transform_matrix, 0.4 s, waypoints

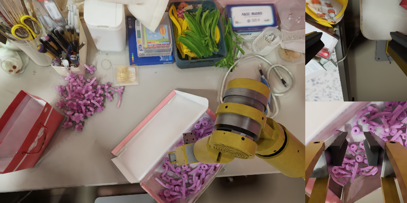R 354 -182 89, 0 0 -100, 10 -99 0, 25. L 339 482 150, -3 0 -100, -3 -100 0, 91. Camera 332 -49 774, 28 -8 -96, -6 -100 6
right matrix: 0.995 0.102 0.001 0.354 0.102 -0.995 0.001 -0.182 0.002 -0.001 -1.000 0.089; gripper: 0.025
left matrix: 0.999 -0.035 -0.033 0.339 -0.035 -0.999 0.000 0.482 -0.033 0.001 -0.999 0.150; gripper: 0.091

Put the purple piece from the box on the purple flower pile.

right matrix: 0.994 0.110 -0.002 0.355 0.110 -0.994 0.014 -0.183 0.000 -0.014 -1.000 0.019; gripper: 0.024
left matrix: 0.999 -0.034 -0.033 0.339 -0.034 -0.999 0.000 0.482 -0.033 0.001 -0.999 0.150
